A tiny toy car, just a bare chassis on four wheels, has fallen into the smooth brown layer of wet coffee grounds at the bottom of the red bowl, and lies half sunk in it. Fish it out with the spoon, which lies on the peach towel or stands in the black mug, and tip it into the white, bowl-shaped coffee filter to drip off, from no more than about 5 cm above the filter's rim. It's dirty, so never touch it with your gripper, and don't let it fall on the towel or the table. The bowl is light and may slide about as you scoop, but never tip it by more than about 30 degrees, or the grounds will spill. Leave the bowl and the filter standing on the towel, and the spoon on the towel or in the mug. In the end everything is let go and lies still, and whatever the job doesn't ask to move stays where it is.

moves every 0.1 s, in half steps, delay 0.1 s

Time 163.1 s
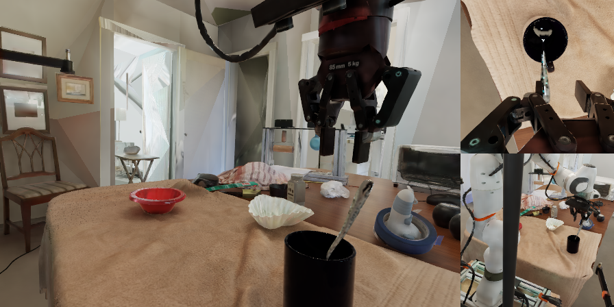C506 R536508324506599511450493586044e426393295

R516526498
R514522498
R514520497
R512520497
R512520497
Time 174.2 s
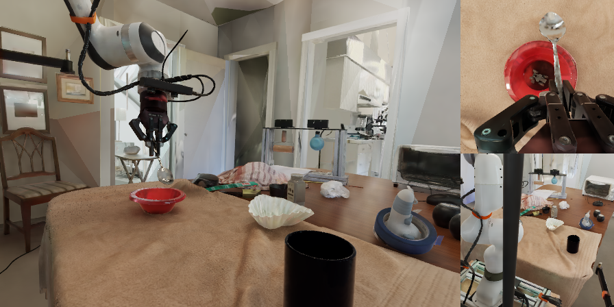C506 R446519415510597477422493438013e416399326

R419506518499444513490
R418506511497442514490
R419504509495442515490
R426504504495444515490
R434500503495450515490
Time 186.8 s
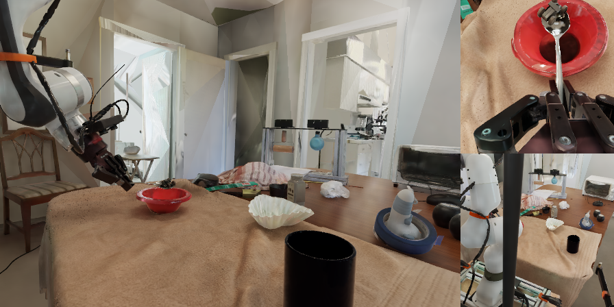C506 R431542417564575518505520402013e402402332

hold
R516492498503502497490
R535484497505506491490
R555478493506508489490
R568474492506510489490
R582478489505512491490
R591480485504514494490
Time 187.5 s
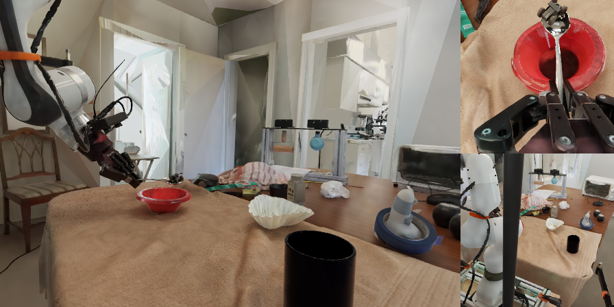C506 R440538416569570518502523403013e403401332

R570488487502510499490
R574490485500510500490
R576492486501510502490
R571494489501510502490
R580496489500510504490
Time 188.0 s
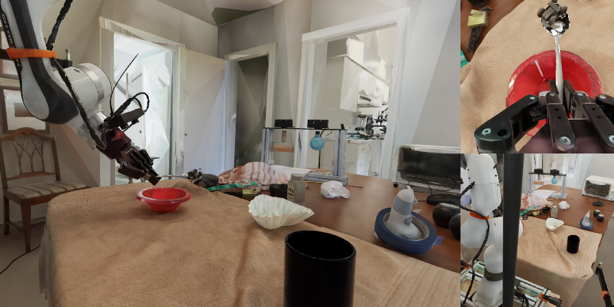C506 R453536414572568513495524403013e406400331

R585498492500510504490
R575498498500508504490
R582500499498506505490
R584502501499506507490
R577506504499504507490
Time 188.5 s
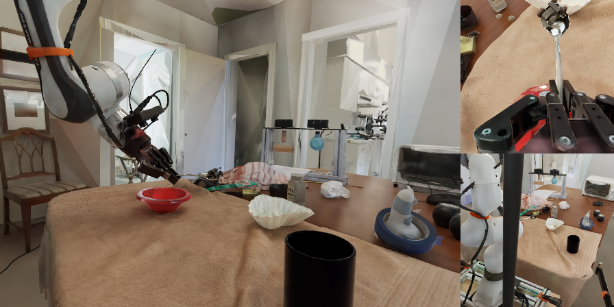C506 R467534410574567507487525404013e410400330

R583510503498506505490
R590512503498506505490
R578516507498506505490
R585520507499506507490
R589522507499506507490
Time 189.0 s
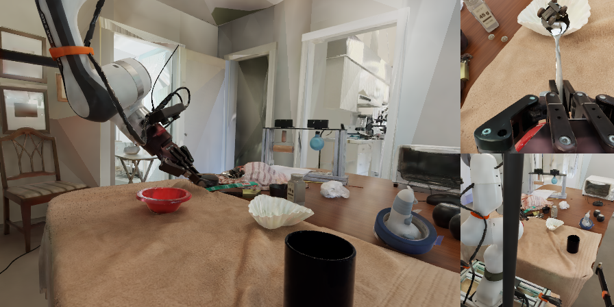C506 R481532407574567502480525405013e414401330

R579524509499504507490
R577522508497504510490
R568522509497504510490
R562522510498504512490
R548522511500504511490
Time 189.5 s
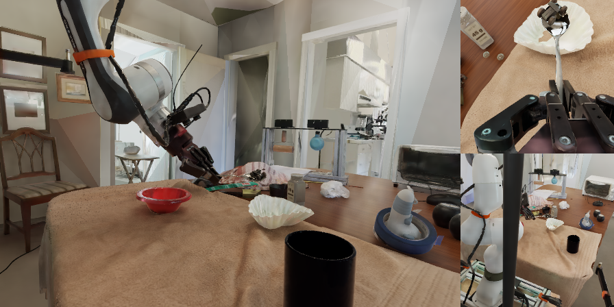C506 R494532405573568499475525406013e418403331

R541522511500504511490
R535522512500502511490
R533520513498502512490
R531520513499500513490
R530520511499500513490
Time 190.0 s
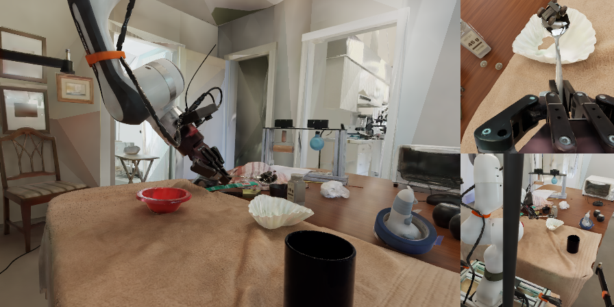C506 R500532404572570497471525408013e420404332

R530520511500500511490
R530520510500502511490
R524522512500500511490
R519522514499500509490
R514522514499498509490
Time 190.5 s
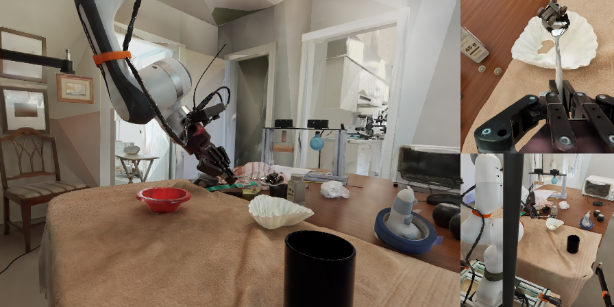C506 R504532403570571496469525408013e422404332

R512520514499498509490
R510520515499498509490
R510520513499498507490
R511518511
R507514508
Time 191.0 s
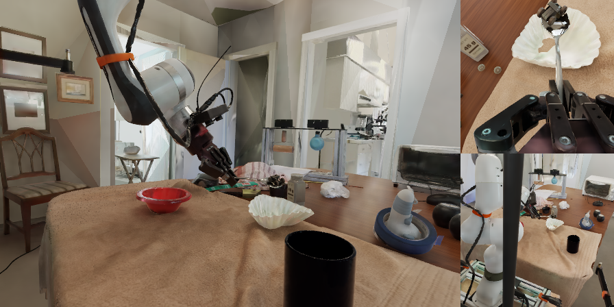C506 R505533404568573496469524408013e423405333

R502508506
R500502504
hold
R497496499
R497496497
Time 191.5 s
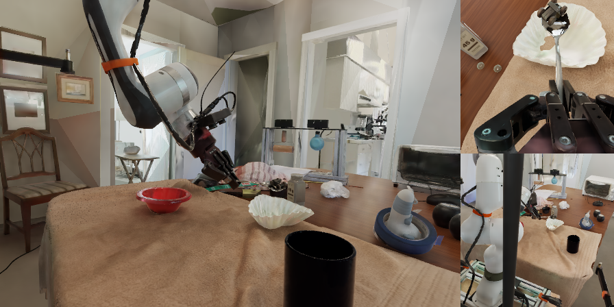C506 R506535406568574496469523408013e424406334

R497496497
R497496497
R497496497
R497496497
R497496497
R497496497
R497496497
R497496497
R499496496
R498498494
R498498494
R498500494
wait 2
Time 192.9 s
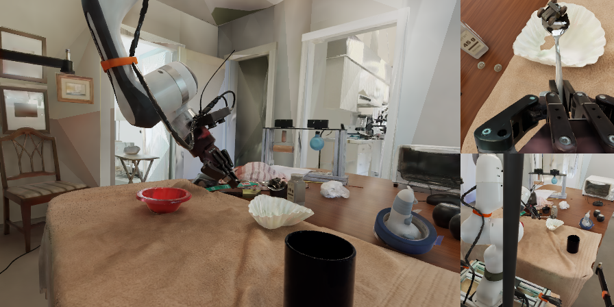C506 R505535405567574496469523408013e424406334

hold
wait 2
R504492499502498514490
R505486496504498531490
R505480496505494543490
R507474497508492551490
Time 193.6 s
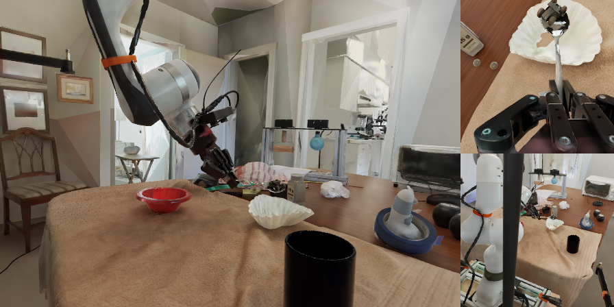C506 R505534405561579495467520408013e425405332

R507472497508490551490
R504474499508490553490
R503476501508490553490
R504478505508490551490
R511478506509492548490
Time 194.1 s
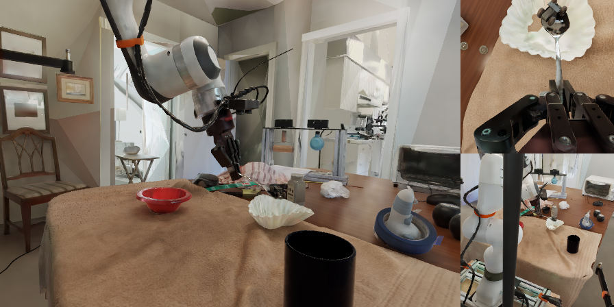C506 R505529402531595499464511407013e430402323

R516480509509492550490
R521482509511494549490
R528484510514494550490
R533488513518496549490
R539494517518498551490
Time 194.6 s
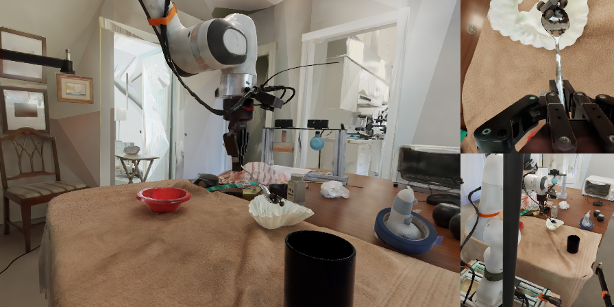C506 R506523399499600505464504407013e435402318

R545498516520498550490
R550500517520500550490
R554500517521500547490
R555502519519500542490
R551504520517500536490
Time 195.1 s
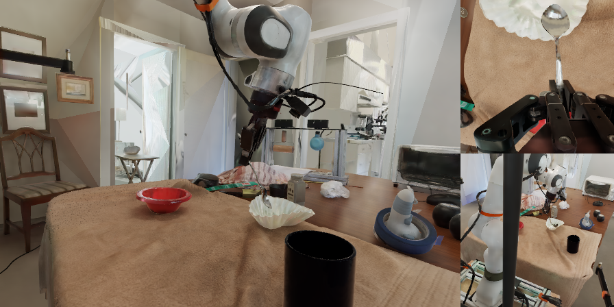C506 R510519397469594514463502407013e446408317

R547506520515500531490
R542508520512500525490
R540508518512500523490
R538508515511502522490
R538508513511502522490
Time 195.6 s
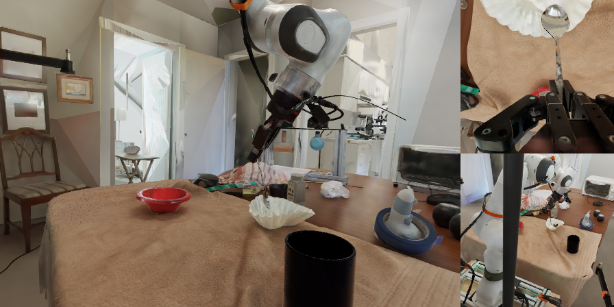C506 R514517397453586520464501407013e455416317

R535512512509502516490
R531516513509502511490
R527518513507502506490
R520518513506502504490
R518516512
